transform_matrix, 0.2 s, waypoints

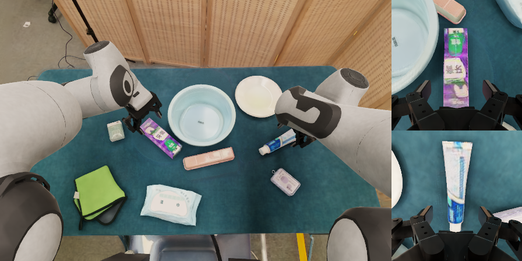R 528 -342 94, -7 11 -99, -86 -51 0, 70. L 542 154 109, -22 -26 -94, -78 62 1, 78. Camera 226 -29 856, 37 2 -93, 5 -100 0
right matrix: 0.507 -0.859 -0.065 0.528 -0.852 -0.511 0.112 -0.342 -0.130 -0.001 -0.992 0.094; gripper: 0.070
left matrix: -0.582 -0.784 -0.215 0.542 -0.741 0.621 -0.258 0.154 0.336 0.010 -0.942 0.109; gripper: 0.078

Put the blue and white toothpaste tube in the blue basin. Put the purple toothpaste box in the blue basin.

right matrix: 0.506 -0.860 -0.065 0.528 -0.853 -0.510 0.115 -0.343 -0.132 -0.003 -0.991 0.092
left matrix: -0.584 -0.783 -0.215 0.543 -0.738 0.622 -0.261 0.154 0.338 0.007 -0.941 0.110
